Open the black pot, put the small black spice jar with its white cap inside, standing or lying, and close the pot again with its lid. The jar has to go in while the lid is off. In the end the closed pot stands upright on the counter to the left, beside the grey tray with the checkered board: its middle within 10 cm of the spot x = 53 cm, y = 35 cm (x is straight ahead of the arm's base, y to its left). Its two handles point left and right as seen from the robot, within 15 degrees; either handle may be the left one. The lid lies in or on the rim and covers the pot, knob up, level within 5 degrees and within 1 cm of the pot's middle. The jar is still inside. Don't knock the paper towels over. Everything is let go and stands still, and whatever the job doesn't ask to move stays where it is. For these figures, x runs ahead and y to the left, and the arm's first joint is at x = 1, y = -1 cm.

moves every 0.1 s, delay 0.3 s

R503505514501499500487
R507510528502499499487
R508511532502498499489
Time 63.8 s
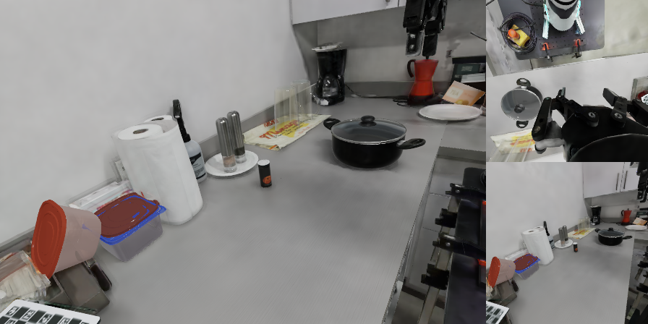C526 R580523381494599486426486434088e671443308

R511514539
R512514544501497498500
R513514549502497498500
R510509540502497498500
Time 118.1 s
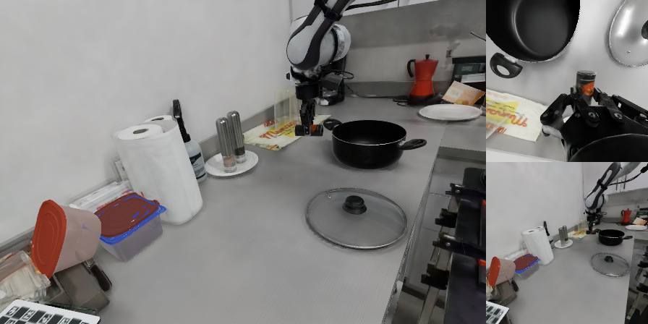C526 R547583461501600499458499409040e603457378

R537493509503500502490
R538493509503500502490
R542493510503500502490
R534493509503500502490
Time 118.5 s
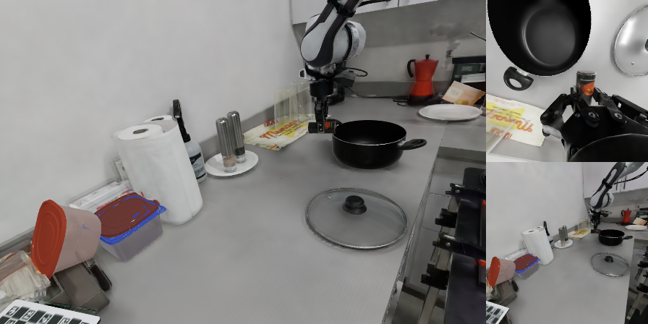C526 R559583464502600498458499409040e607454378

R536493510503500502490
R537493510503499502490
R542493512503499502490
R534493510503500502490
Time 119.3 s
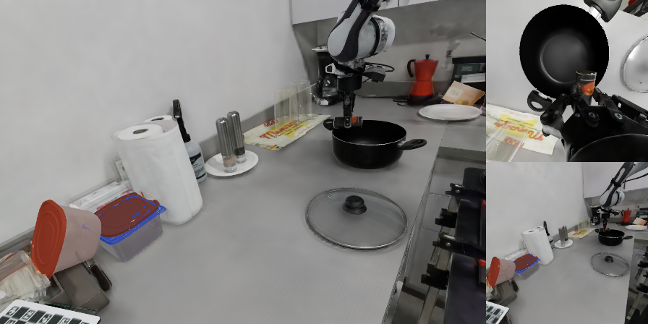C526 R583583468501600498458499409040e615451378

R526516511
R521526511503500501490
R519536512503499501490
R515533512
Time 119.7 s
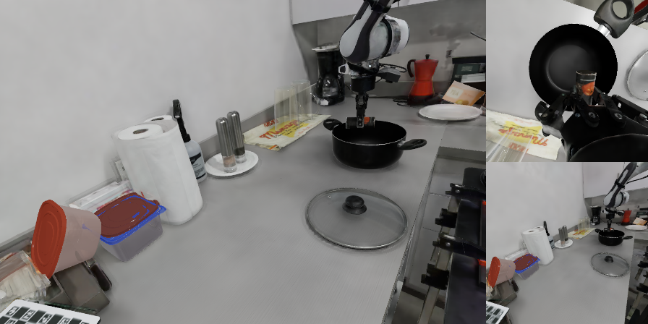C526 R594586470500600498458499409040e618451380

R509537512
R503539512
R498539512503500501490
R497537512503500501490
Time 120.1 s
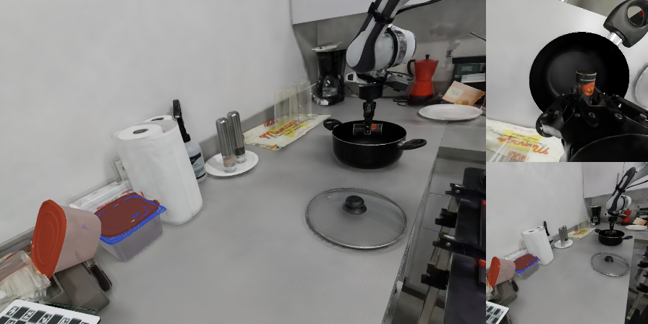C526 R600594470501600498458499409040e618454383

R496526514503500502490
R495521515503499502490
R495517516503499502490
R496516516503500502490
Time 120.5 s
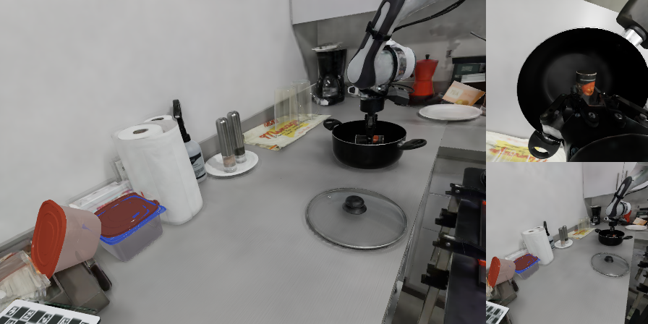C526 R601605469501600498458499409040e617459388

R495515515503500502490
R496514515503500502490
R495513515503500501490
R495510514
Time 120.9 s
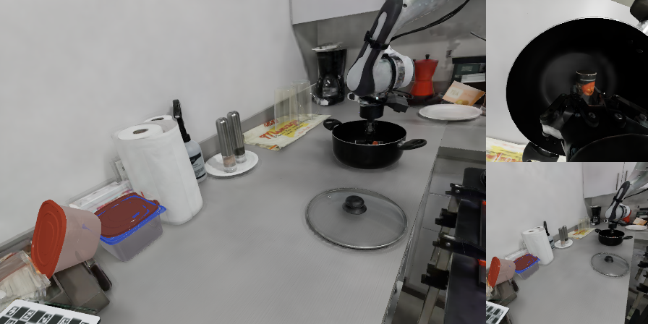C526 R601610469501600498458499409040e616462391

R495510514503500502490
R495510514503500502490
R495509514503500502490
R496507514
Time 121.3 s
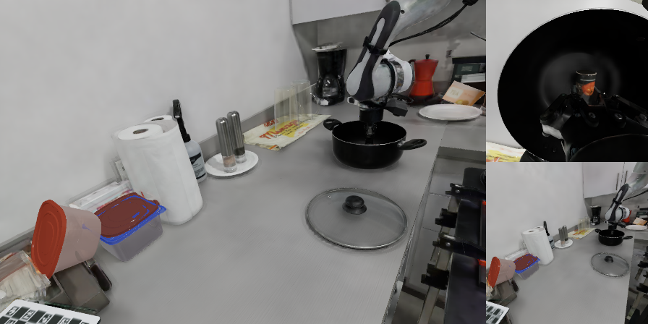C526 R602613469501600498458499409040e616464393

R495505514
R495503514
R495503513
R497502511
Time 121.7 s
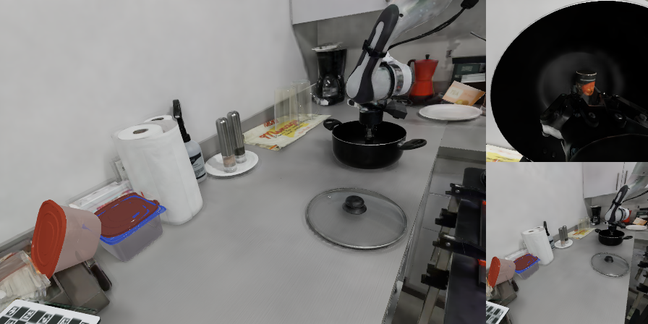C526 R602615469501600499458499409040e616466393

R498502507
R499502504
hold
hold
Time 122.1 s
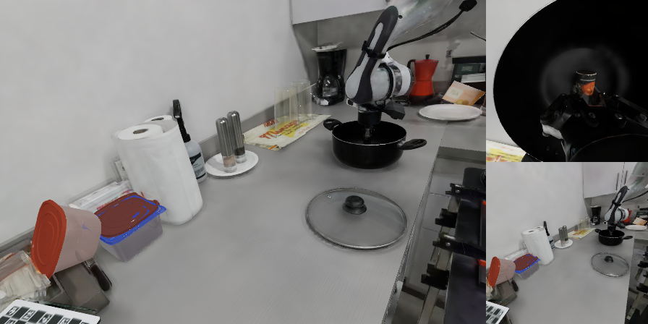C526 R601615472500600501458500409040e616467394

hold
hold
hold
hold
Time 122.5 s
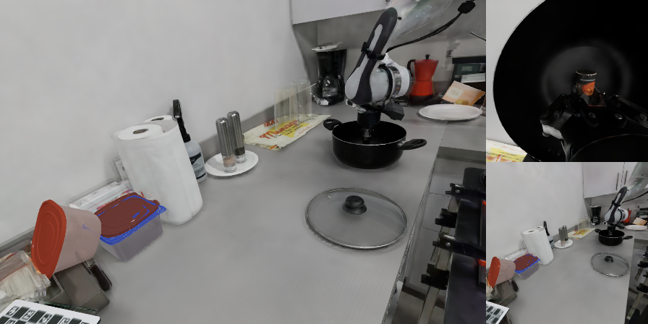C526 R600616473499600501458501409040e616467395

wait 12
R501498499500500499522
R501498499500500499522
R501496499500500499522
R501495499500500499516
R501481499499500500508
R501467498
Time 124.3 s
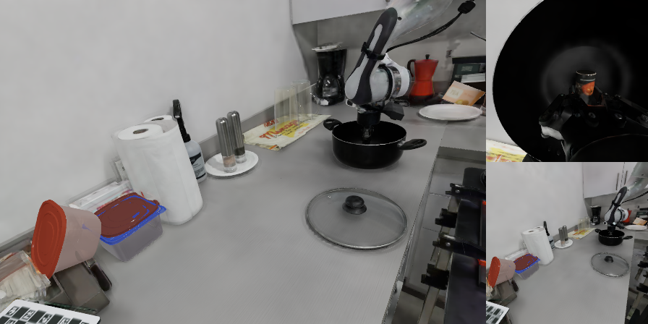C526 R600616473499600501458501409050e616467395

R502449496
R502436494
R504429494
R506427495
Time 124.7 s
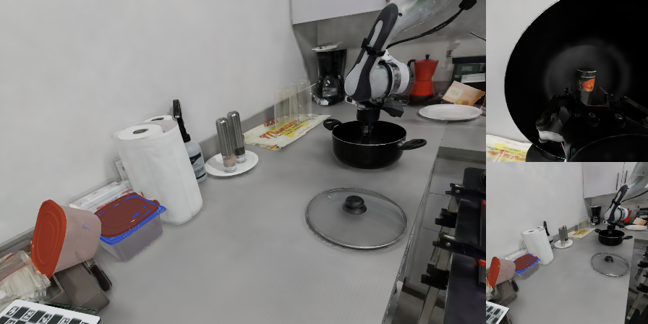C526 R600612475499600502458501409062e617465393

R512442506
R518457517
R519474522499501497500
R521489532499500497500
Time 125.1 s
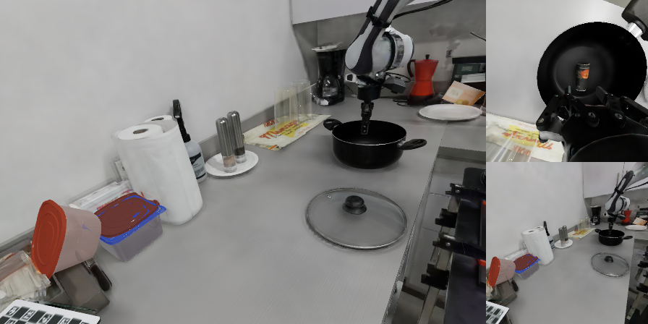C526 R599592476497600502459501409062e620456386

R521498537
R521504539
R517508534498499498500
R514510531498499498500
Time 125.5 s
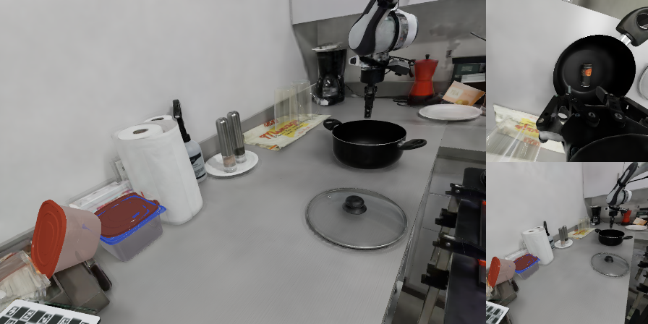C526 R604581482498600503458501409062e622453383

R511510528
R509509526
R508508523
R508507520
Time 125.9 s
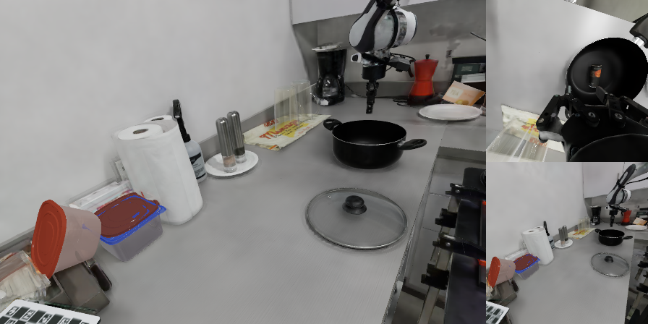C526 R609581490499600503457502410062e623456387

R507507518
R507507516
R507507516
R507507515
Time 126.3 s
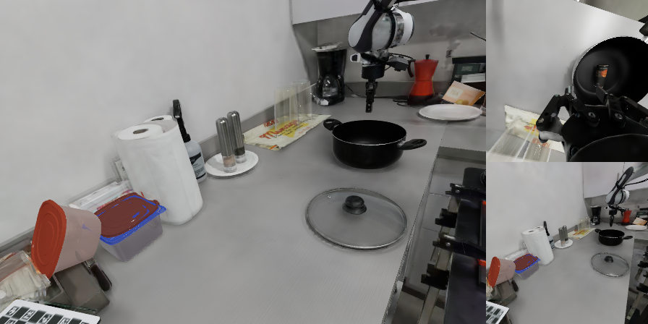C526 R610581495499600503458502409062e623459390

R506507513
R504507510
R503507507
R502507506
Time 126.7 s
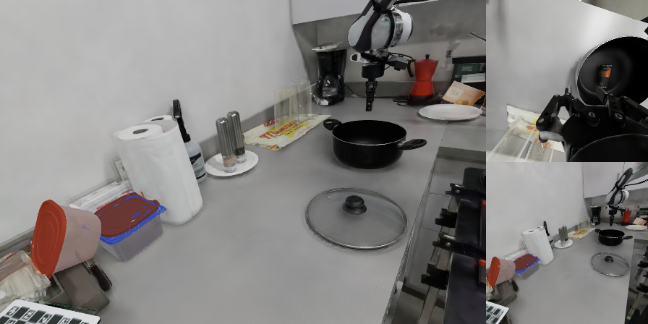C526 R612581498499600503458502409062e623461392

R502507505
R502506505
R502505504
R500502502
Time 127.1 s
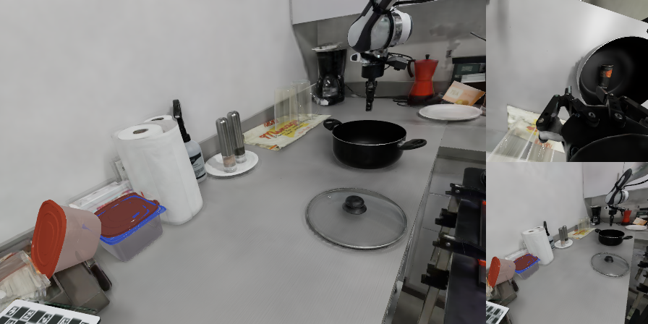C526 R612582499500600502458502409062e623462393

R499500501
R499499499
R499498499
R500498498
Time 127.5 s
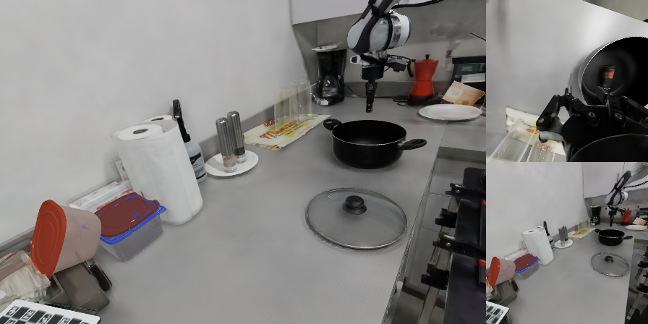C526 R613583500500600501458501409062e623464394

R501499498
R501499498
R501499498
R500499498
R500499498
R500499498
R500499498
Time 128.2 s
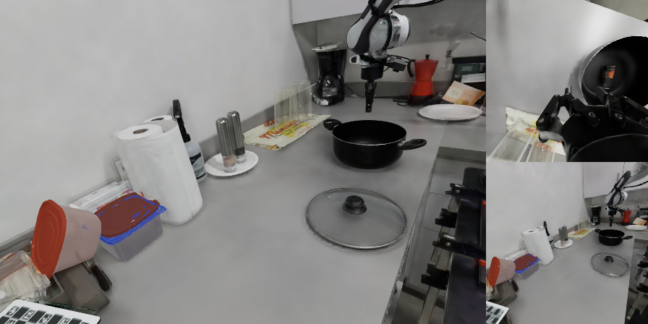C526 R613583500500600501459501409062e624464395

R500499498
R500499498
R500499498
R500499498
R500499498
R500499498
R500499498
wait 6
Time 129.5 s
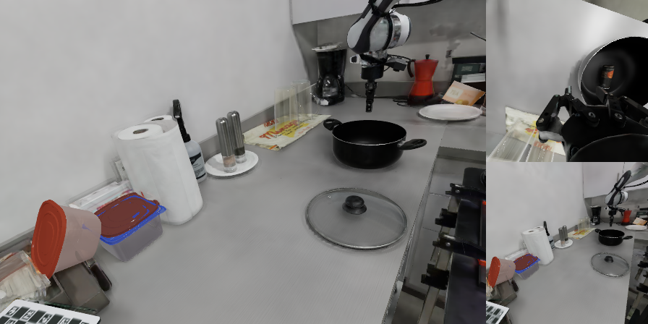C526 R613583500500600501459501409062e624464394

R499515501
R499526500
R499531501
R499535504
R500534507
R500531508
R500527509
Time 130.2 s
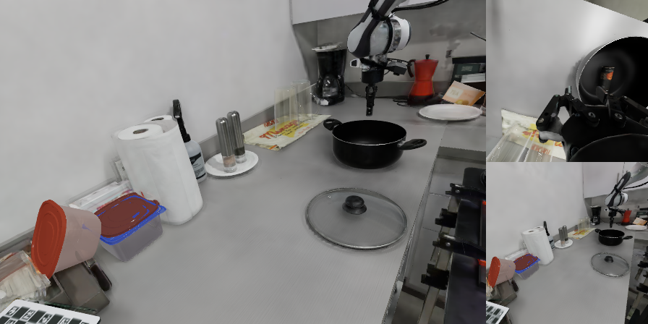C526 R612587498500600500458500409062e623464395

R499523509
R499519510
R499517510
R499517511
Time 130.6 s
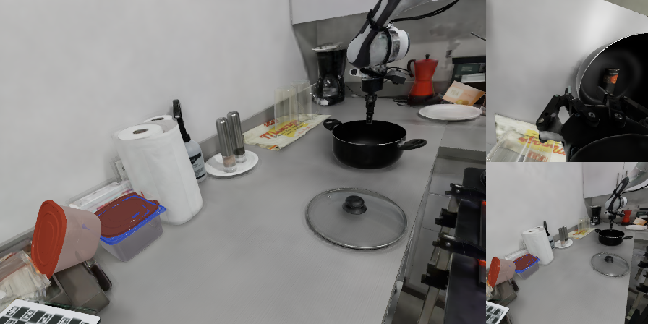C526 R613594497501600500459500409062e623467397

R499517511
R499517511
R499514511
R498511511
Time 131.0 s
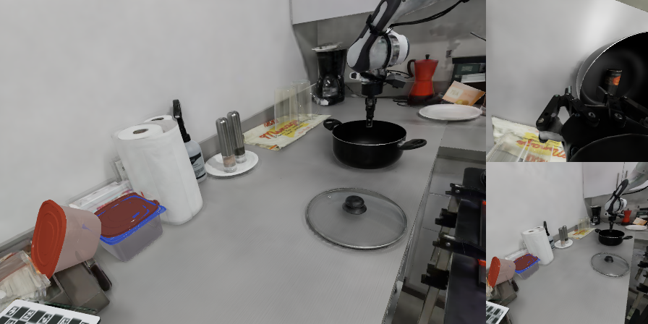C526 R613597497501600500459500409062e623469398

R498509512
R498508512
R498508512
R498508512
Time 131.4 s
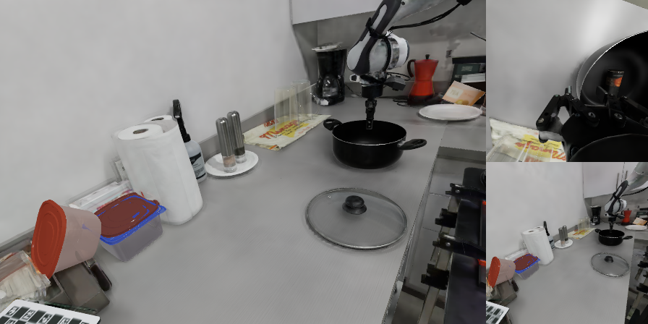C526 R613599497501600500459500409062e623470399

R499508510
R499506508
R499504505
R498501503
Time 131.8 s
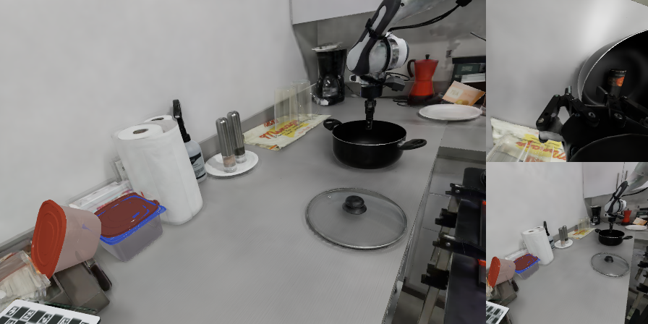C526 R613600498501600500459501409062e623471399

hold
R499498499
R500498498
R501499497
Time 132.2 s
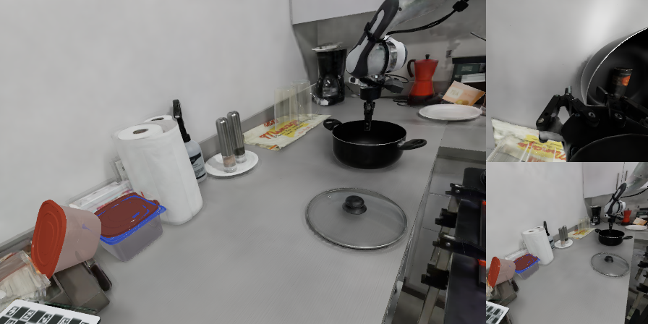C526 R612602500500600501458501409062e622473400

R501499497
R501499497
R501499497
R501499497
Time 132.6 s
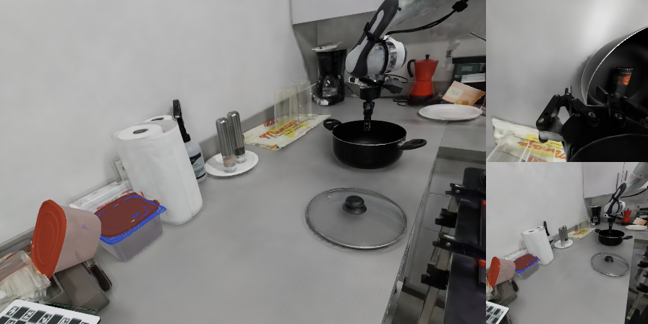C526 R612602500500600501458501409062e622473400

R501499497
R501499497
R501499497
R501499497
R501498497
R501498498
R500498498
R500497499500500500460
R500497499500500500460
R500498499500500500460
R500499499499500500460
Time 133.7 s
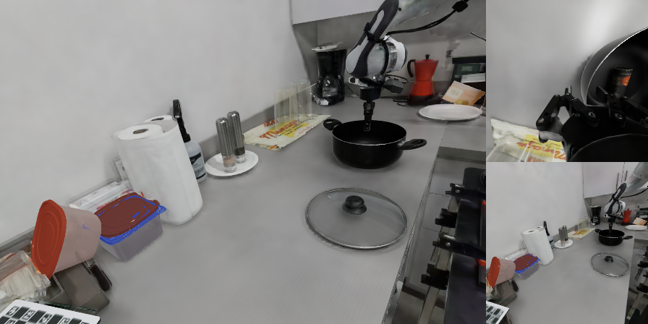C526 R612602500500600501458501409061e622473400

R500500499499500500460
R500501500499500500467
R500501500500500500476
R500500500500500500485
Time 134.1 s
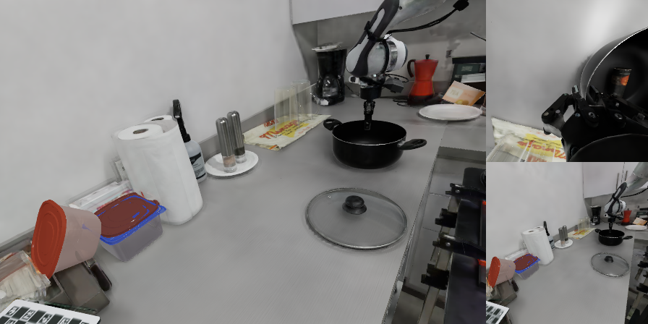C526 R612601500500600501458501409029e623472400

R500501500500500500494
hold
hold
hold
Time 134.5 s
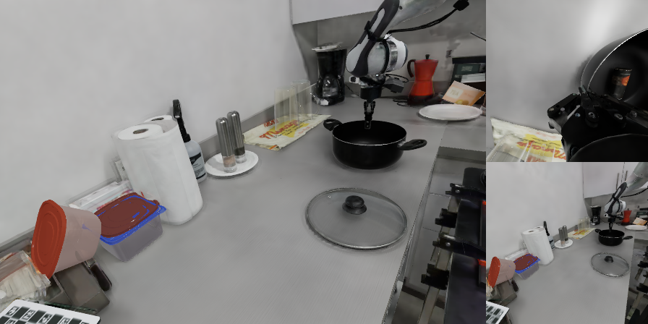C526 R613601499500600501458501409003e623472400

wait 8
R499494501
R499487501
R497478500
R494469499
R482466492500506500497
R471465484500512500497
R474469483499511500497
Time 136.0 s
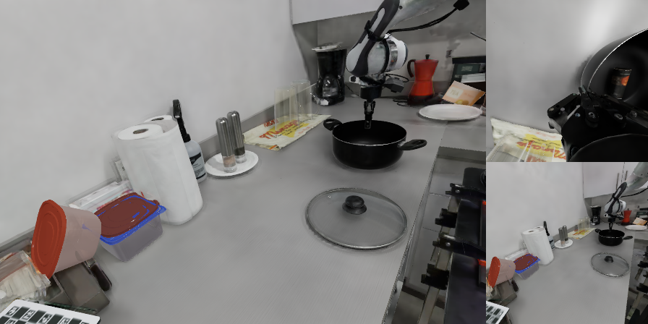C526 R612601499500600501459500409003e622472400

R470473476499514500497
R470477473500517500497
R474479474500518500497
R471480473501518500497
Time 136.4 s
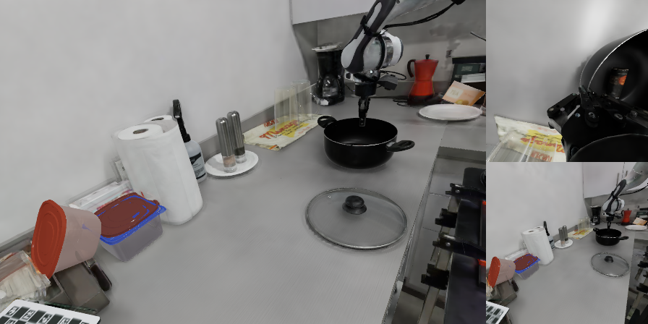C526 R605597497499600501451500413004e620469397

R468479473501519500497
R470479475502518500497
R468478474502518500497
R467478472502518501497
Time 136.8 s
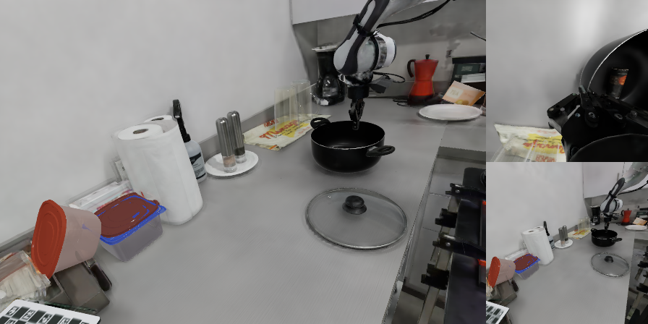C526 R596597489500600499438500422004e615466393

R469478474502516501497
R468478473502516501497
R468478472502517501497
R470478475503516502497
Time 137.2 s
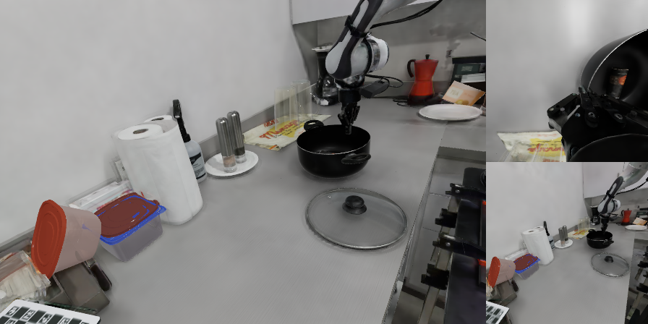C526 R586597481501600499425500433004e610463389

R469477474503515502497
R468477472503515502497
R471477474502514502497
R469477473503514502497
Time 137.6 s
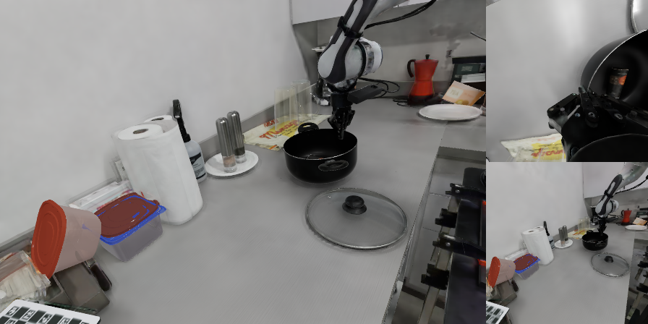C526 R576597472502600499416501445004e606460384

R468477472503514502497
R471477475503513502497
R470477472503513502497
R469477471503514502497
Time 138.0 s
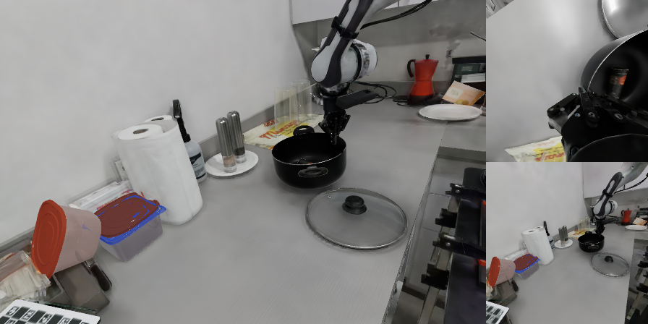C526 R567597462502600498410501457004e603458380

R472477474503513503497
R471477472503512503497
R470476471503512503497
R472476474503511503497
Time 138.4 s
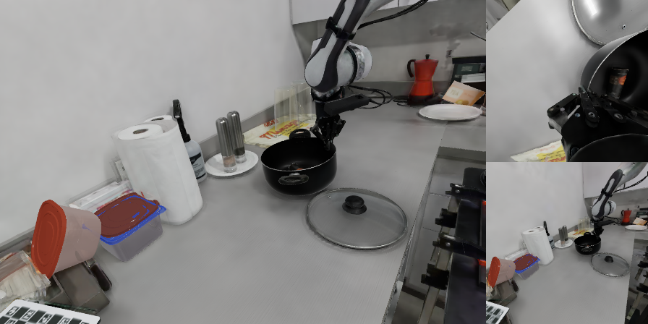C526 R559597452503600498405502468004e599456375

R471476472504511503497
R470476470504511503497
R473476473504510503497
R472476471503509504497
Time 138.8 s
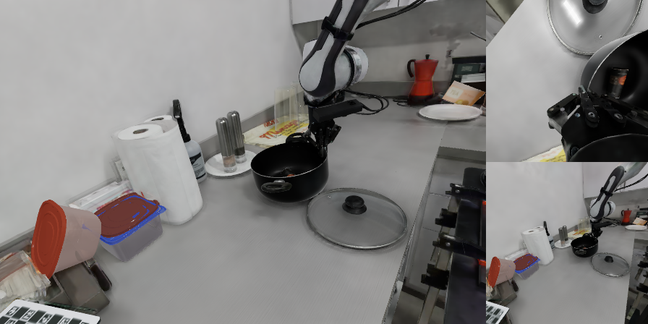C526 R551597442504600498402503479004e597455370

R472476470503509504497
R474476473503509504497
R474477471504509504497
R473477469504508504497
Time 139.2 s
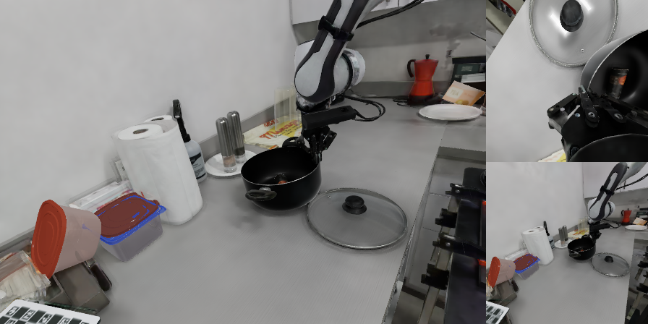C526 R544597431504600498401504488004e595453364

R474477471504507504497
R474476469503507504497
R474476468503507504497
R476476471503506504497
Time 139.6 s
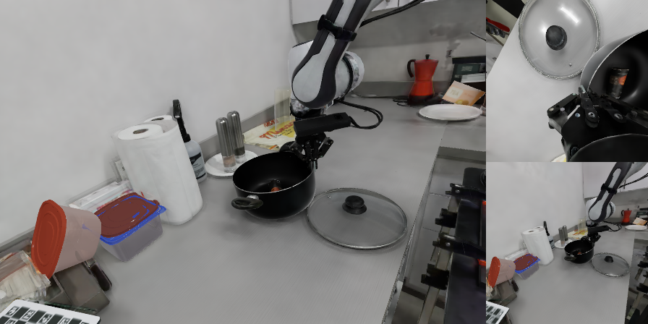C526 R538597420504600498400504496004e593452360

R476477469504506504497
R476477467504505504497
R477477470504505504497
R477477468504504504497
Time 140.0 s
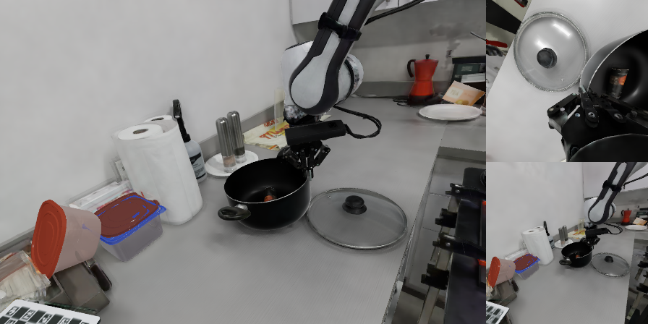C526 R532597408504600498400504502004e592450355

R477477466503504504497
R478477469503503504497
R478477467503502504497
R478477465503502504497
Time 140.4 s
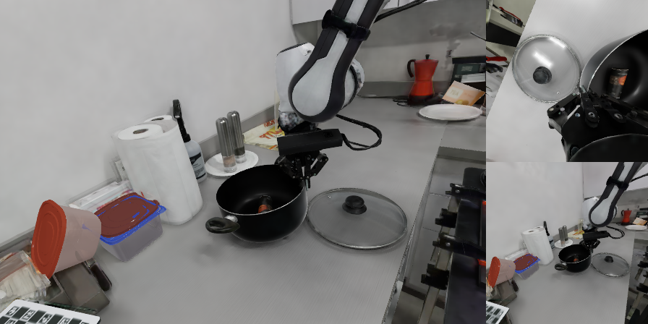C526 R527597396504600498400505507004e592449350

R479478467503502505497
R478478464503501505497
R478478462503501505497
R479478465503500505497
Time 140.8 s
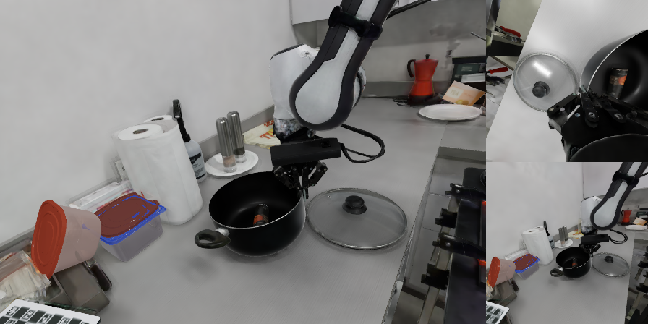C526 R524597384505600498401505510004e591448345

R478478463503500505497
R478478461502500505497
R479478465502500505497
R479478463502500505497
